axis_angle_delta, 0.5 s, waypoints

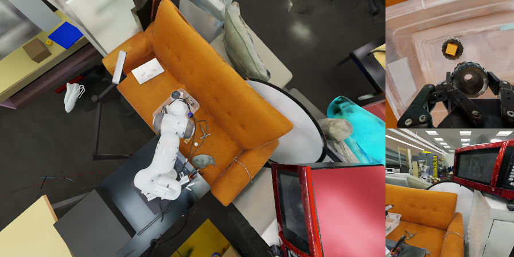R 440 397 139, 0 1 -100, -99 10 0, 62. Camera 242 -9 1575, 11 12 -99, 75 -67 0

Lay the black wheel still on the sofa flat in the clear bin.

position: 0.1 4.5 -10.0; rotation: -0.13 -0.07 -0.99 4.2; gripper: 2.3
